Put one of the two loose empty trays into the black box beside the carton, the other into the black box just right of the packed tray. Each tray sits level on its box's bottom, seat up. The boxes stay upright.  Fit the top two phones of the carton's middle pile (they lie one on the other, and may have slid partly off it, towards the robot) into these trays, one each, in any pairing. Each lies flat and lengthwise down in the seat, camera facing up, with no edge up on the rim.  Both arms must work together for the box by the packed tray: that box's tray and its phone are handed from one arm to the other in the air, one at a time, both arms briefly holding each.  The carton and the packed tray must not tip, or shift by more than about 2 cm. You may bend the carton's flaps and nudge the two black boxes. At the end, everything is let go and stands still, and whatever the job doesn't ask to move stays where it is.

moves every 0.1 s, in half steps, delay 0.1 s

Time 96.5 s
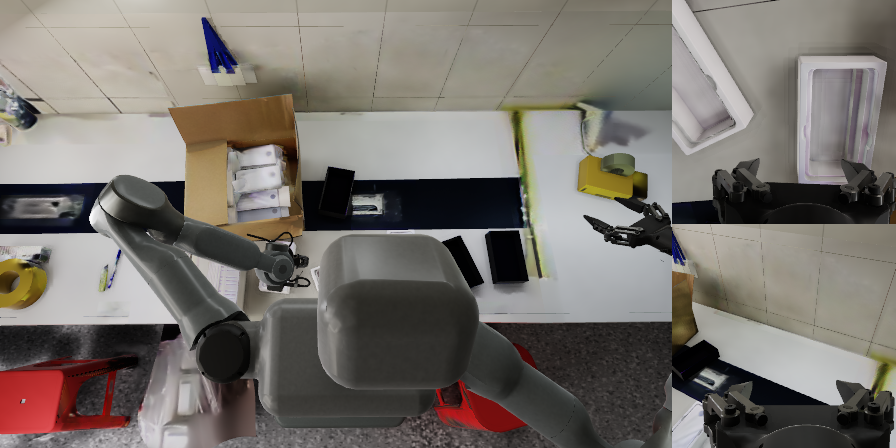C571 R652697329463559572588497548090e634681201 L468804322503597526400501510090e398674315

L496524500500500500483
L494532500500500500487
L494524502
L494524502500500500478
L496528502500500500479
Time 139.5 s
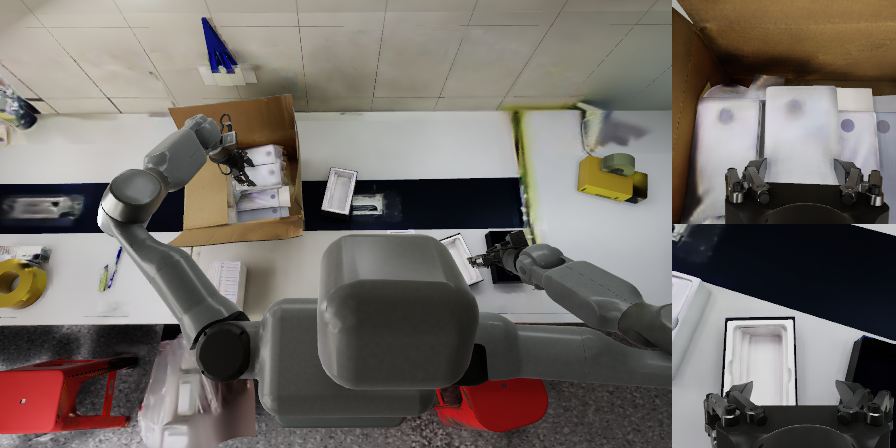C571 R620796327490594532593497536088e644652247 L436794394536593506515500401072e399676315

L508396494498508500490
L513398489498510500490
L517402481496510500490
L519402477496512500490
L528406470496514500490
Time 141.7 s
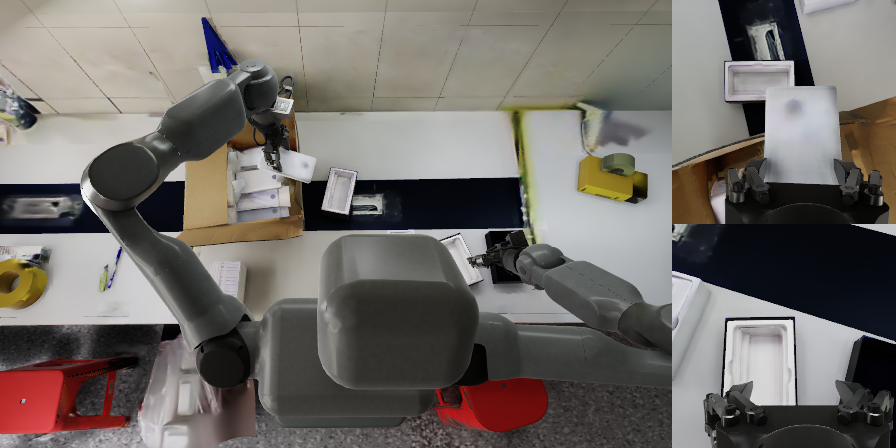C571 R620796327490594532593497536088e644652247 L478744380507600496472498404072e418643316

L679518483524540527490e633496554
L650516475521534519490e610502537
L595512480515522511490e569502520
L541506490506508502490e528502508
L508500498
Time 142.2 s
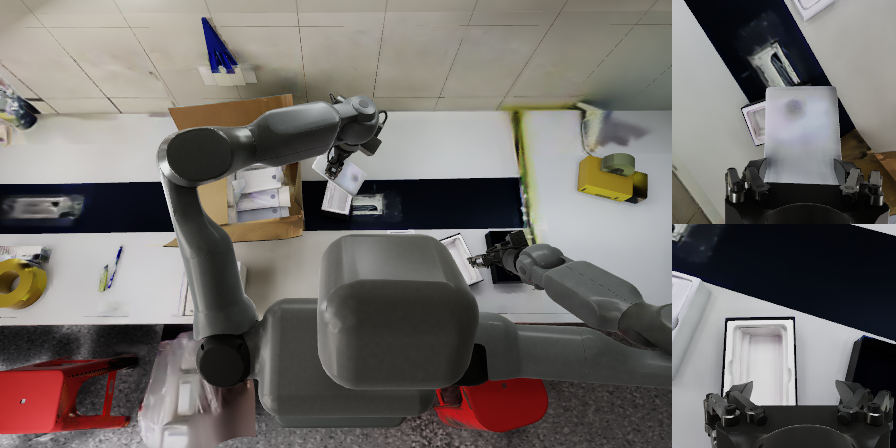C571 R620796327490594532593497536088e644652247 L508747376493599512450507414072e441642325

hold
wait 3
R496500502502500502500e500502498
R483500509504500504500e504512494
R465498520506500508500e509526488
R442496533507498512500e515542485
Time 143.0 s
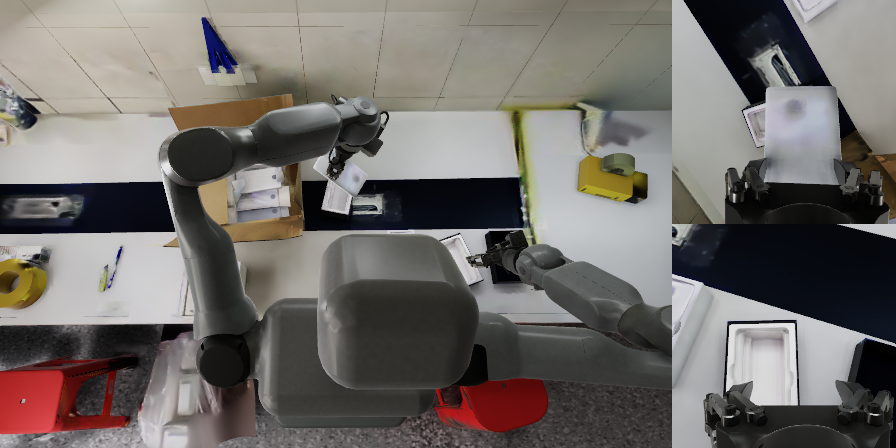C571 R617795328488593533593499536088e644655246 L508747376493599512450507414072e441642325

R423492544511494517500e517556485
R403486556515492521500e519566489
R386478565515490523500e518574497
R369466572517486523500e517582509
R357452580519482523500e515584521
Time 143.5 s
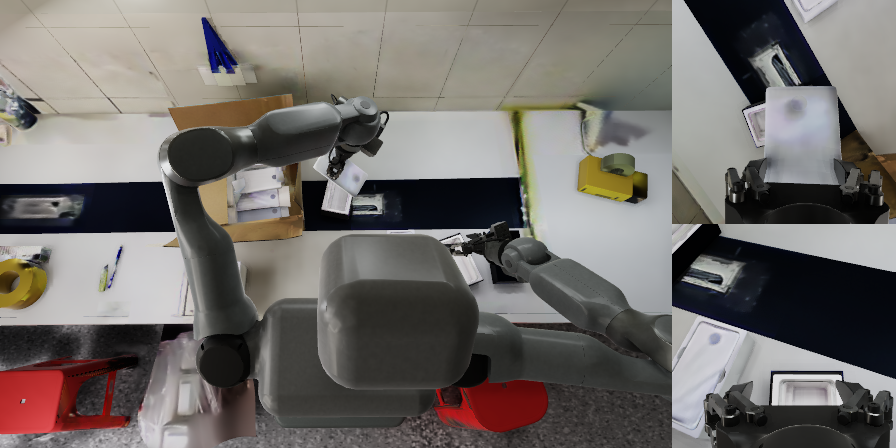C571 R597792339473587540591509541088e648667244 L508747376493599512450507414072e441642325

R349440579521478521500e512580535
R343428579523474519500e507574549
R344418571523470515500e504564560
R348410563523468511500e500552570
R357406552524466507500e496538576
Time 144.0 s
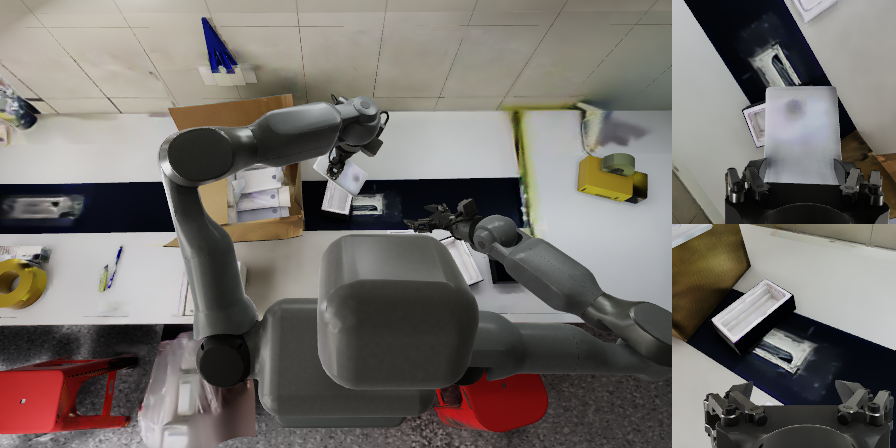C571 R562777357452574546578513561088e650684254 L508747376493599512450507414072e441642325

R367408540522466505500e491522580
R382410531522470501500e489504580
R398414526522472495500e488492575
R415422517520474493500e486484567
R431436512518478493500e487480555
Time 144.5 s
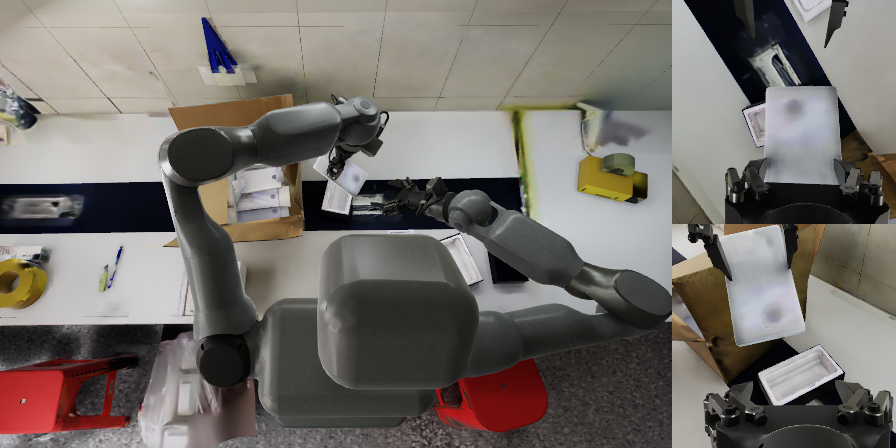C571 R532755365439566544559500581088e648687272 L508747376493599512450507414072e441642325

R448450507514482493500e487480543
R464464504510486495500e490482531
R478478503506492496500e495488520
R490492501e497494510
hold
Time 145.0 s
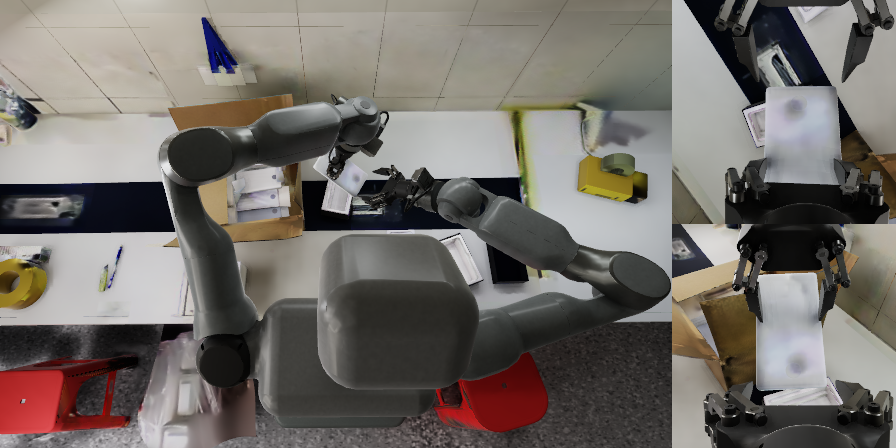C571 R525747366437565543551492586088e645684280 L508747376493599512450507414072e441642325

hold
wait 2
R477496513
R459492524
R454488527
R463490524
